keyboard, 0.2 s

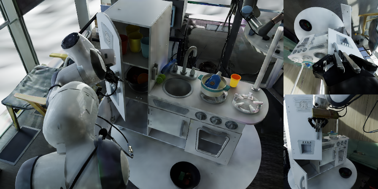R -124 687 806, 30 87 38, -76 -2 65, 16. Camera 853, 0 69 73, 100 0 0

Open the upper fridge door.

> a33 s7 e8 x16
